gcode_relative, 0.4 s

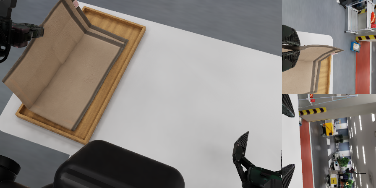R 427 -264 199, 100 7 -4, 7 -99 -10, 94. L 530 474 196, 71 1 -71, 2 -100 1, 9. Camera -5 -60 1087, 43 15 -89, 34 -94 0

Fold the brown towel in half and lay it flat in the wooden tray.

T2 G91 G1 X-0.6 Y0.5 Z-0.5 A0.0 B0.0 C0.0 S0.0
